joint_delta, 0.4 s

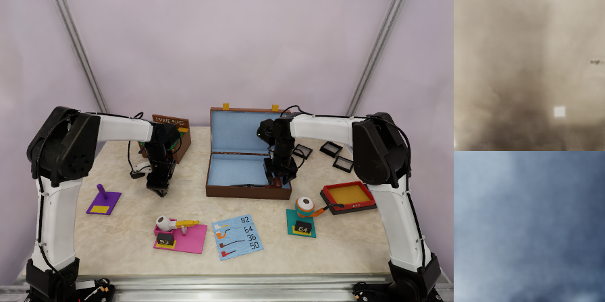R joints 33 130 105 -67 1 31, 358 -160 42, -1 -2 -100, 3 -100 2, 46. L joints -24 122 86 -55 0 -110, 360 239 21, 0 -1 -100, 100 -7 0, 75. Camera -172 28 638, 76 -1 -65, -1 -100 1

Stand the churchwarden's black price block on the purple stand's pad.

R499500500500500499455 L500503505492501500459
